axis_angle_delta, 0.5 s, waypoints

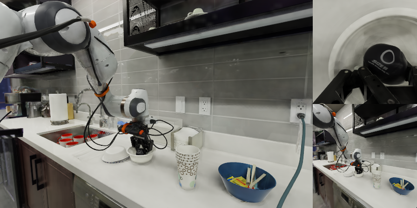R 621 148 24, 5 1 -100, -11 99 0, 52. Camera 103 -424 372, 74 67 -10, 67 -74 -1

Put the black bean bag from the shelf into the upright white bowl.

position: -0.1 0.0 0.2; gripper: 7.6
